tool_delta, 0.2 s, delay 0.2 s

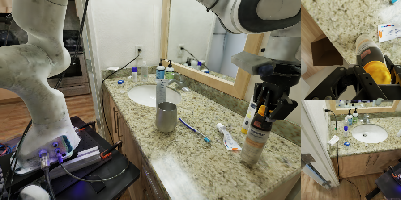R 316 226 350, 1 100 0, 17 0 98, 39. Camera 392, 1 43 90, 100 -2 0

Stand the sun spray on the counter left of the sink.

R527522440500502500462
